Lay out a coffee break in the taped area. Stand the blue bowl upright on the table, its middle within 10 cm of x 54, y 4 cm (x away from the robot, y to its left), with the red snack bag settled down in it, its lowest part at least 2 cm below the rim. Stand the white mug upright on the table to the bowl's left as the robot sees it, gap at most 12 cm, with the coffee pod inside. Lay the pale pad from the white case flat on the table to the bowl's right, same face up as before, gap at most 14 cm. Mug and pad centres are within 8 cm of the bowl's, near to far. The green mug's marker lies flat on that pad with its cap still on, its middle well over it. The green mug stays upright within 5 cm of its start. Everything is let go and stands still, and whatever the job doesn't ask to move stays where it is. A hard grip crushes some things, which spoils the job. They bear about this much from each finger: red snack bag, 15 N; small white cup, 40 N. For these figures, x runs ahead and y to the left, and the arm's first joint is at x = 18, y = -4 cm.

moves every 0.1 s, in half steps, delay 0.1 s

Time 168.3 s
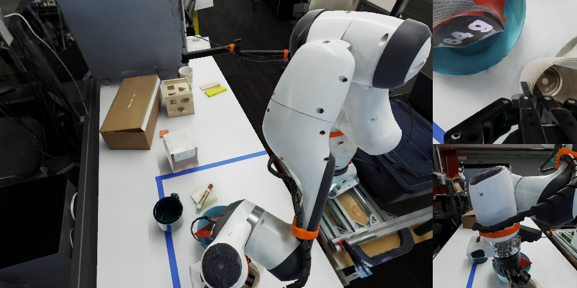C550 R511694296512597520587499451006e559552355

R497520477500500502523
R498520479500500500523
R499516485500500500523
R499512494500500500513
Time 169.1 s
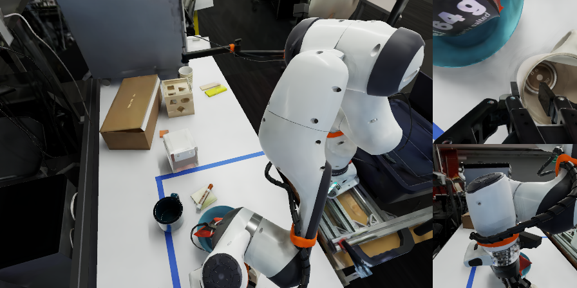C550 R511697293511597520587500451030e557554352

R502496502
R502496502
R502496502
R502496502
R502496502
R502496502
R502496502
R502496502
R502496502
R502496502
R502498502
R503498503
R503500503
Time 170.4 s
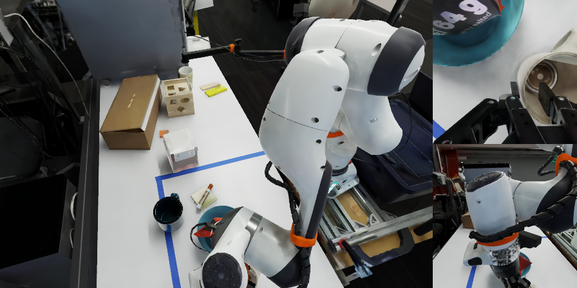C550 R511697293510598519587500451030e557554353

R503500503
R503500503
R503500503
hold
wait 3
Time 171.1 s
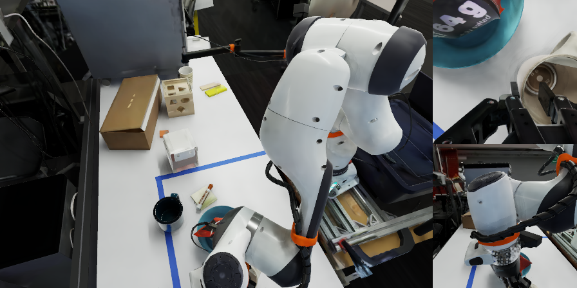C550 R511697293510597520587500451030e558553353

hold
R499482496
R495464493
R494438488
R494418488
R498400489
R499388487501502494500
